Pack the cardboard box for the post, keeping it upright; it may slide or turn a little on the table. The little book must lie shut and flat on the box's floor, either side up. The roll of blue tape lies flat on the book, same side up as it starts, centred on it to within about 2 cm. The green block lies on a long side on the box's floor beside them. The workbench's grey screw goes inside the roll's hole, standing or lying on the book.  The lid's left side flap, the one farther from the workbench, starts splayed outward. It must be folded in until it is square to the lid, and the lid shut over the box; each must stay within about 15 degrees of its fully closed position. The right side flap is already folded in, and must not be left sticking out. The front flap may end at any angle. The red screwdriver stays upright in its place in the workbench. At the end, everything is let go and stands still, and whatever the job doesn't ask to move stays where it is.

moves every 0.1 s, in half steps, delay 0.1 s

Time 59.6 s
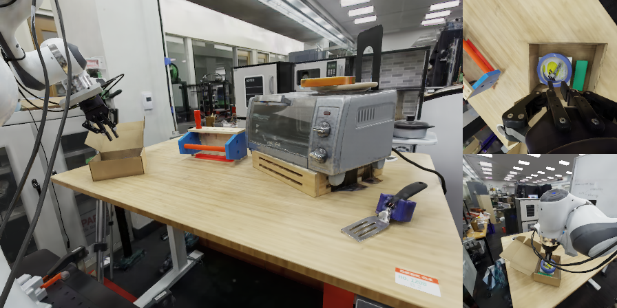C516 R386542469537591517414541470014e396429356

R477482445542448463500
R473480448541446465494
R472480449543446466500
R472478454542446468494
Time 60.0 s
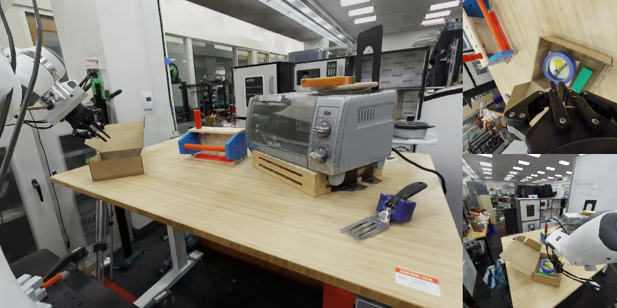C516 R383540462546575547436565458007e395423346

R470476457542446468500
R446486469542448468494
R422494482543448466500
R383512511540456471500
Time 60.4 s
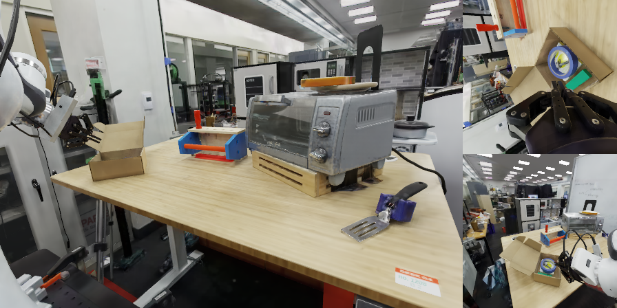C516 R377541456539556573463582457000e394421341

R348528536535464476500
R345536572529476484500
R352542601524484488500
R382536630517492493500
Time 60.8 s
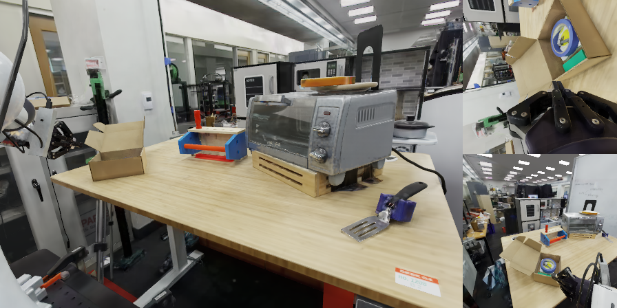C516 R361543457532543584479590462000e388424344

R406530649513496498500
R422522658509500500500
R431516662507500499500
R454516648
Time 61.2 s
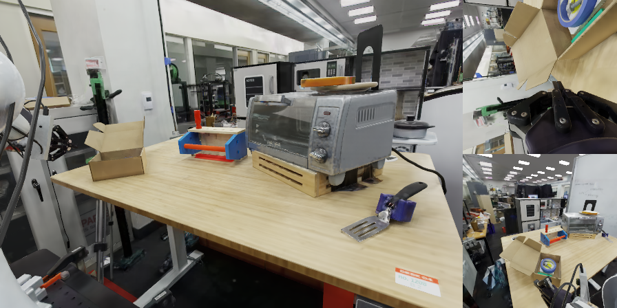C516 R347546475530538588483593466000e379434356

R473520633
R505516598
R528510571
R538490545
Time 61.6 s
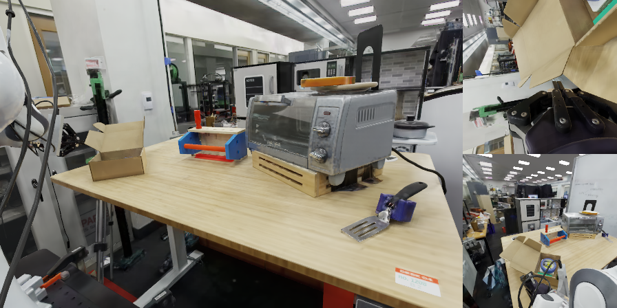C516 R348547488531537588483593467000e378441363

R540472528
R540464523
R544462519
R532470512
